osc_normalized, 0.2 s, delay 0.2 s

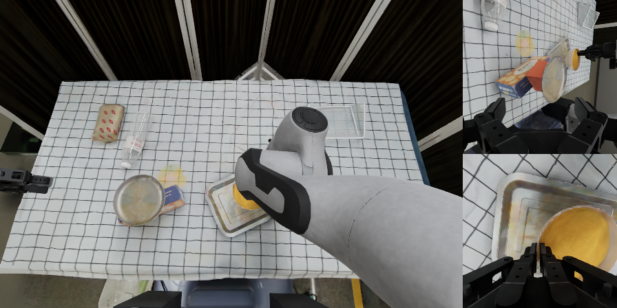R 428 -116 103, -9 12 -99, -60 79 15, 4. L 358 424 254, 5 -77 -63, 1 -63 77, 85. Camera 219 -12 833, 37 0 -93, 2 -100 1

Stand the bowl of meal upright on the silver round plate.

[-0.010, 0.055, 0.138, 0.000, 0.000, 0.000, 0.99, 0.001, -0.003, -0.002, 0.001, -0.005, -0.004, -0.99]
